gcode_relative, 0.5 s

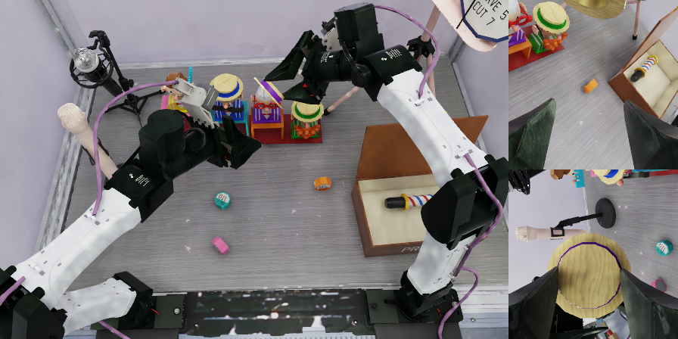R 386 -22 322, 43 74 -52, -10 -54 -84, 56. L 283 52 280, 65 -72 -25, -59 -68 44, 63. Camera -167 13 957, 49 3 -87, -2 -100 -4

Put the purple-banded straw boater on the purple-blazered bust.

T1 G91 G1 X31.2 Y6.4 Z-16.8 A-14.9 B-13.3 C3.7 S15.6
T2 G91 G1 X-0.2 Y17.8 Z-42.2 A15.1 B11.8 C0.1 S63.8
